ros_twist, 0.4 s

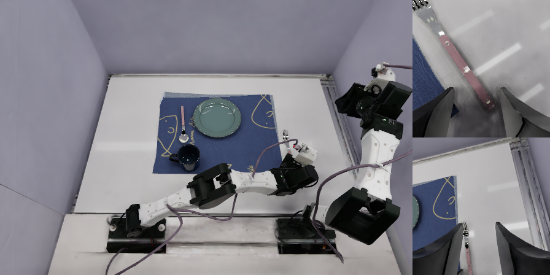R 359 -416 300, 91 -1 -42, -10 -98 -18, 44. L 231 -302 19, 73 -45 -52, -52 -85 1, 59. Camera -178 53 960, 51 0 -86, 0 -100 0

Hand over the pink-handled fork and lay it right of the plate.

right_twist: {linear: {x: 0.000, y: 0.000, z: 0.000}, angular: {x: 0.00, y: 0.00, z: 0.00}}
right_gripper: {position: 0.044}
left_twist: {linear: {x: 0.000, y: -0.001, z: -0.013}, angular: {x: -0.01, y: 0.00, z: 0.00}}
left_gripper: {position: 0.059}
